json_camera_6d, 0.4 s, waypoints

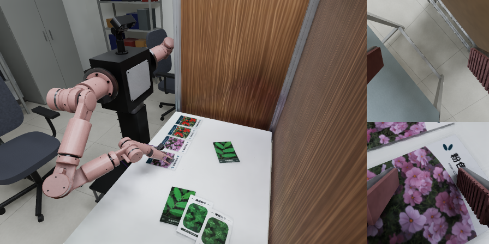R -82 193 1060, 47 32 82, 73 39 -57, 62. L 225 -411 1399, 28 86 43, -87 42 -27, 81. Camera 775, 0 -83 -56
{"right": {"position": [-0.082, 0.193, 1.060], "rotation": [0.500, -0.865, 0.044, 0.725, 0.390, -0.567], "gripper": 0.062}, "left": {"position": [0.225, -0.411, 1.399], "rotation": [0.410, 0.302, -0.861, -0.869, 0.416, -0.268], "gripper": 0.081}}

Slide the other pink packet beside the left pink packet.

{"right": {"position": [-0.072, 0.189, 1.066], "rotation": [0.540, -0.841, 0.010, 0.668, 0.422, -0.613], "gripper": 0.061}, "left": {"position": [0.225, -0.411, 1.398], "rotation": [0.409, 0.302, -0.861, -0.869, 0.416, -0.267], "gripper": 0.081}}
